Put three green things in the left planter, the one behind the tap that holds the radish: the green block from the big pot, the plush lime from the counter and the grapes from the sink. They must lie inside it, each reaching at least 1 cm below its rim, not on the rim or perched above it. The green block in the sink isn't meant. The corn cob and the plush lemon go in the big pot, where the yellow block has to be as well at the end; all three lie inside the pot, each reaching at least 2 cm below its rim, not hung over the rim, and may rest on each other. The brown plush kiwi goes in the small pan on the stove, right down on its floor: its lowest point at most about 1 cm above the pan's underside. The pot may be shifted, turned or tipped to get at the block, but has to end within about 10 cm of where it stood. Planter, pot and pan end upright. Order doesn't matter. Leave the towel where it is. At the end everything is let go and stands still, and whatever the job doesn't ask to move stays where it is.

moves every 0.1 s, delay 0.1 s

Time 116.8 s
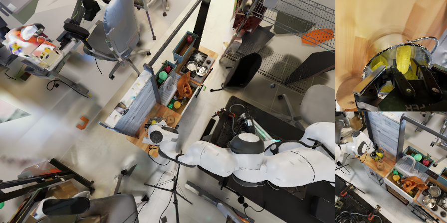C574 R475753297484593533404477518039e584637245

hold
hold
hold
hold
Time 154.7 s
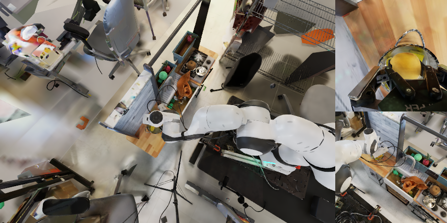C574 R483749302493599510563512424057e588624277

R498502494496498499512
R498500493496498499512
R498500493496497499506
R499499493496497499500
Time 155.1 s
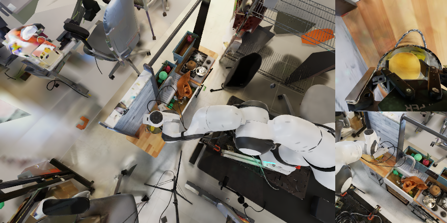C574 R483750302493599509564512424068e588626277

R499499494496498498500
R500499495497499499500
R500499497
hold
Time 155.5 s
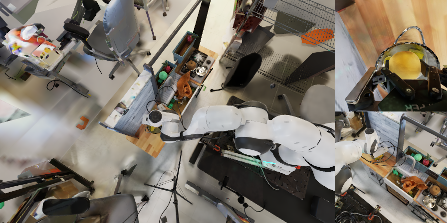C574 R482750301494600507565509424068e588626277

hold
hold
hold
hold
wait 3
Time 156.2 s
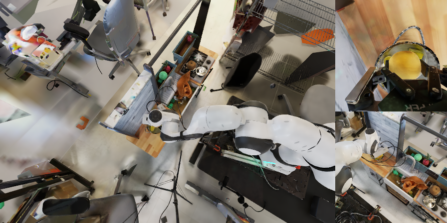C574 R483750300494600506565509424068e588625277

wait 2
R501487500
R501474500
R510461512502497502500
R522451523505495504500
R534458532506493505500
R544468537507493505500
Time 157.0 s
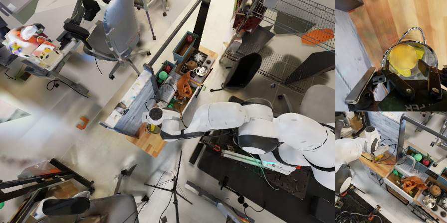C574 R482741305489599507567513427068e590618279

R550479538508493505500
R542487526506494503500
R541493523507494504490
R540495523507493505490
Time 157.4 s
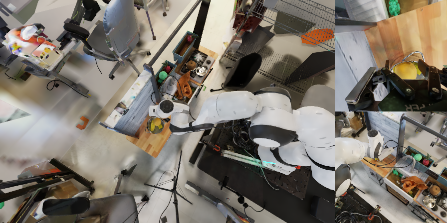C574 R492738316484598511570519431066e594607284

R542496528508492506493
R535495522506494504500
R536497523506494505495
R536499523507493506494
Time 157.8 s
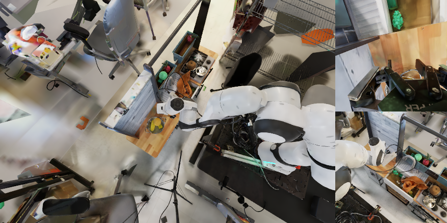C574 R500739322479597514572525436058e597604287

R539503526508492507495
R541511525507492507500
R541516524507492507500
R538520522507492507500
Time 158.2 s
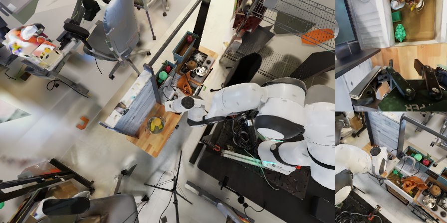C574 R509743331472594519574533442053e598603290

R529527518506492506500
R520529512505493506500
R511528507505494505500
R505524505504494505500
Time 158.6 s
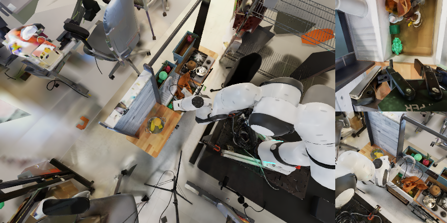C574 R519752337466592521576540448053e598608292

R500515504504495504500
R495511505504496504500
R493508506504496504500
R492508506503497504500
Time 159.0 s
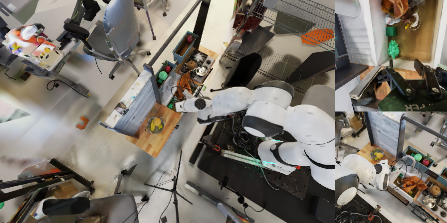C574 R520758338464591522576542451053e596614292

R492508505503497504500
R493508505503497503500
R493508505503497503500
R493508505503497503500
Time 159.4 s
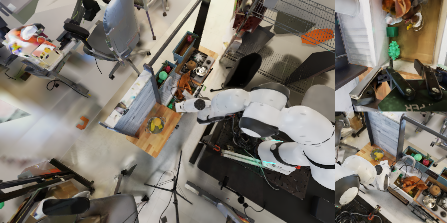C574 R519760338463590523577543453053e595617291

R493505504502497503500
R494503504502498503500
R495500504502498503500
R496498503502498503500
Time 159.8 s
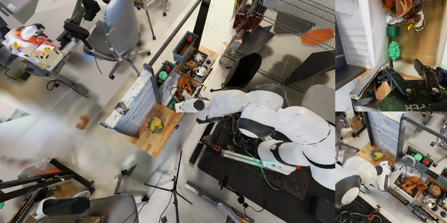C574 R519763339463590523577544453053e595620291

R497497503502498503500
R497497503502498503500
R498498502
hold
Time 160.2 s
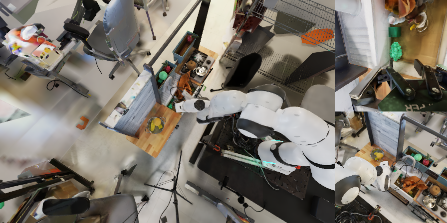C574 R518762340460589524577546455053e595621291

hold
hold
hold
hold
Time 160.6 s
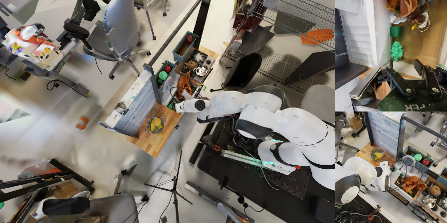C574 R518762340459588524577547456053e594621291

hold
hold
hold
hold
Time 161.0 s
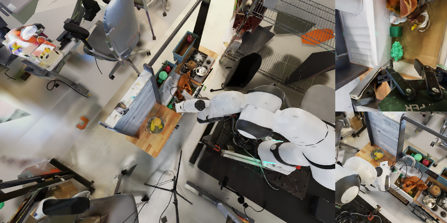C574 R518762340459588524576547456053e594622291

R493512506
R486524512
R485528514
R485534515
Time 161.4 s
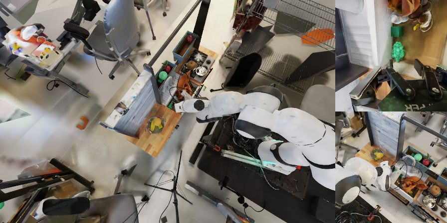C574 R515765341459588524577547457053e595626292

R485537515
R485535513
R485532512
R486527510
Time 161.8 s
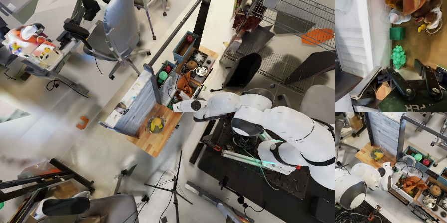C574 R513774343459588524576547456053e596635294

R488522510
R490517509
R493515508
R494512507
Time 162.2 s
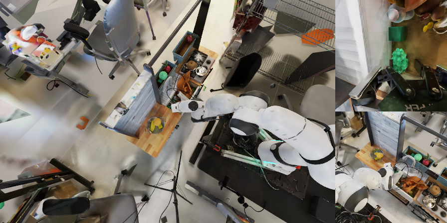C574 R510780345458588524575548455053e599644296

R496512505
R497510505
R499511503
R501511502
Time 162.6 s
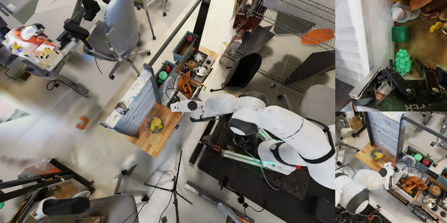C574 R508780346458587525575549455053e599646296

R501511502
R502510502
R502510502
R502510502
R502509501
R502509501499499497460
R503509502499499497460
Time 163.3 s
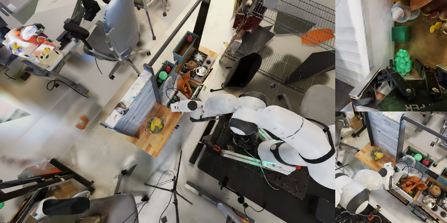C574 R508780346458587525575549455050e600646296

R503509501499499498460
R504509501499500498460
R506509500499500498463
R506509499500500497463
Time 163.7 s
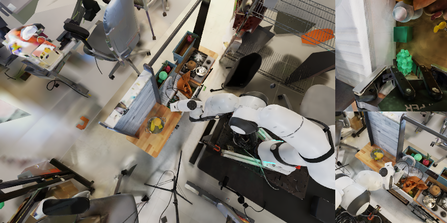C574 R507780346458587524575549455038e600647297

R506509499500500497463
R506509499
R506509499
R506509499
R506509499
R511501499
R515493500
R523476497
R530460494
R537440488
R540423483
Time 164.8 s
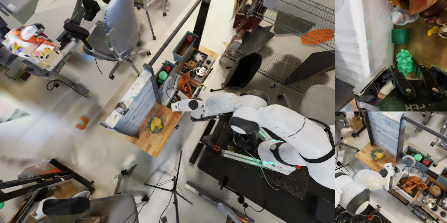C574 R511777346458587524576549457038e599640296

R534433484498502498490
R537429480498503497490
R541426478498503498490
R536440481498503499490
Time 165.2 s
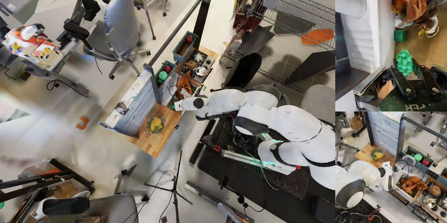C574 R517762343458588524577548458038e596624294

R530455484498503499490e504442488
R522469488498503499490e505459493
R517479492498502500490
R513483493
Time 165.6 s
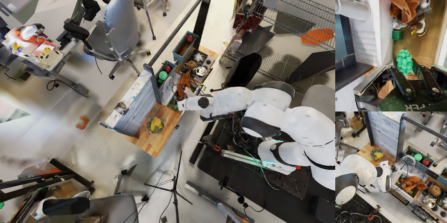C574 R521754341460588524577547457038e596613291

R511484495
R510486496
R510491496
R510497495
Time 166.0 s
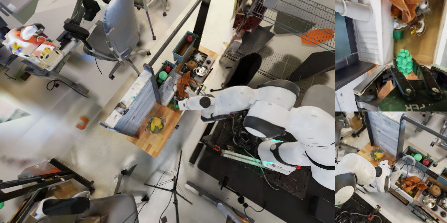C574 R522750341459588524576548457038e597610291

R508502496
R505504497
R501504499
R499503501
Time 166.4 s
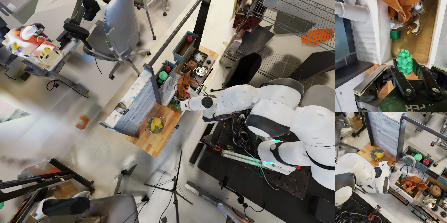C574 R525750339460589523576547455038e597607291

R497502502
R497502502
R497502502
R497502502
R497502502
R497502502
R497502502
R498502502
R499503501
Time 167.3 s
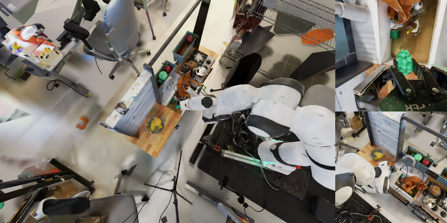C574 R524749339459588523576547456038e597607291

R499503501
R500502501
hold
hold
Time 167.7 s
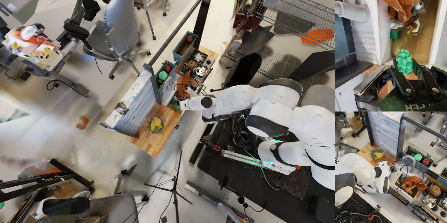C574 R524750340459588523576547456038e597608291

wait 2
R501486500496508501490
R501472501492515503490
R499457503489521504490
R500446504487524503490
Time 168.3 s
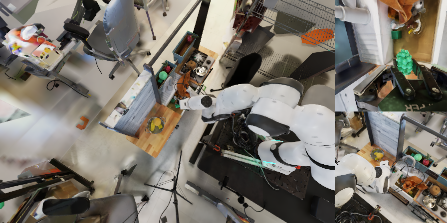C574 R522747341457587523570548447037e600605293

R501440505485526502490
R502439503484526502490
R501441503484526502490
R501444502484525502490
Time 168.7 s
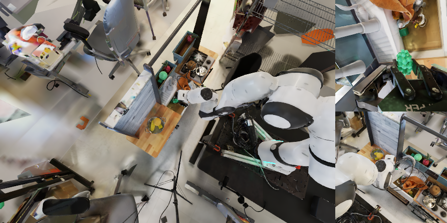C574 R518730347458588522550543425037e607595297

R499447503484525502490
R497449503484525502490
R493451505484525502490
R489452508484525502490
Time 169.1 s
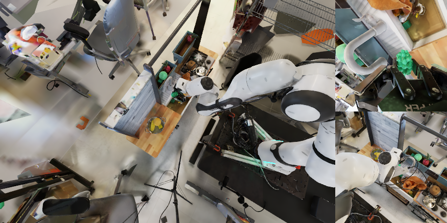C574 R515717351458588520530535411037e614588299

R482454512485525504490
R478457516486525505490
R474465518488523507490
R471472519489521509490
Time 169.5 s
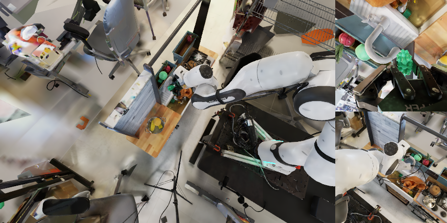C574 R508703357456588519505524403037e617584299

R476481514491516507490
R472494516492515509490
R467503518492515510490
R468507517493513510490
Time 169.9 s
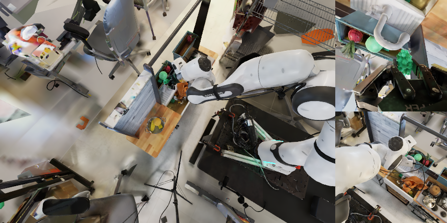C574 R501695364451584521486516402037e616586300

R465517517491513506490
R463525517488514502490
R465526514488512500490
R467532512487512495490
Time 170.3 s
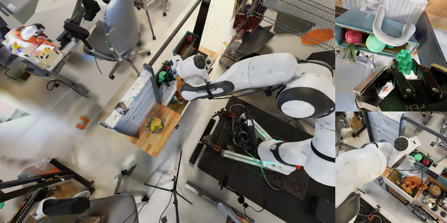C574 R493700370449583520470505405037e612597303

R472535510486511492490
R476532508488509491490
R479529505492507494490
R483526504496504496490
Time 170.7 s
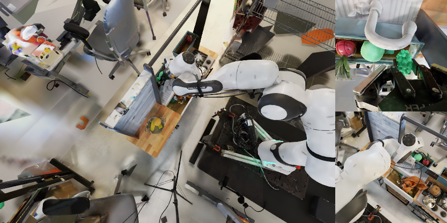C574 R488708373455588514463496407037e607608304

R487524501498503497490
R491521500499502498490
R492516498499502498490
R494510497
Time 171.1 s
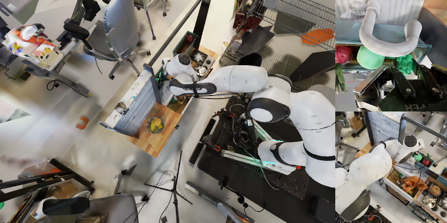C574 R486716375456589513460494408037e604618304

R494507497
R494507496
R495508495499501497490
R495510495499501497490
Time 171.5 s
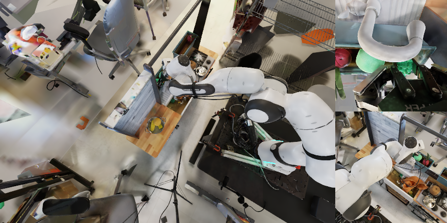C574 R485718375455589513460493409037e604621304

R496508495499501497490
R496505495500501497514
R497503494500500497509
R498502494500500497509
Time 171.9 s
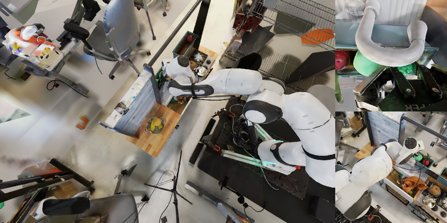C574 R484720375455589513460493409040e603623304

R498502494500500497500
R498501495500500497500
R498501495499501497500
R498500496
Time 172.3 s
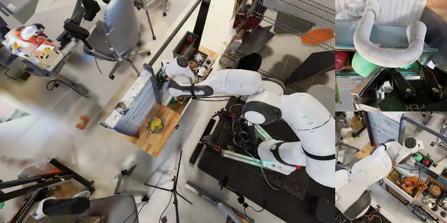C574 R484720374457589513460494409046e603624303

hold
hold
R502501502
R502501502
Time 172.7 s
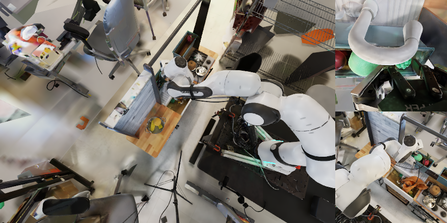C574 R483720374458590513459494409046e602624302

hold
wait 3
R502486499
R503473497
R511460495500499500509
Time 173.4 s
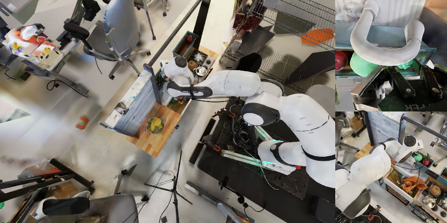C574 R484719375458590513459494409046e602622302

R519451492500499500509
R528456487499499499524
R534462482499499499517
R536472476499499499532
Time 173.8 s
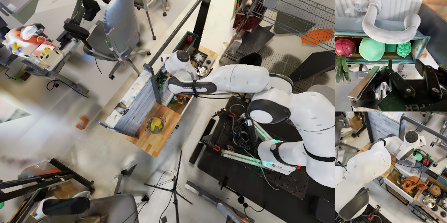C574 R486707376458589514458495409066e605612303

R535479472499499499523
R530485472499498500515
R526487472499498500507
R522489474
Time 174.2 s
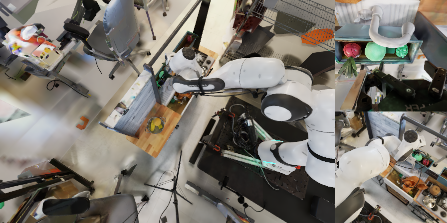C574 R493703372459590513458494410089e608601302

R519490476
R517490478
R516490479
R515490480
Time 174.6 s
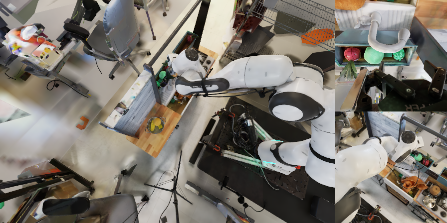C574 R496702369459590513458494409089e610596301

R515490481
R513490482
R511491484
R510492486
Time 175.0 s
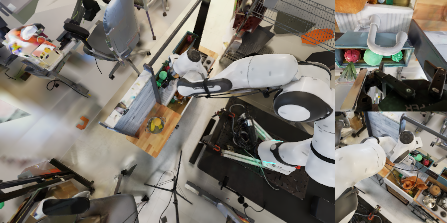C574 R497701367459590513458494409089e611594300

R508494488
R507494489
R507494490
R506494490
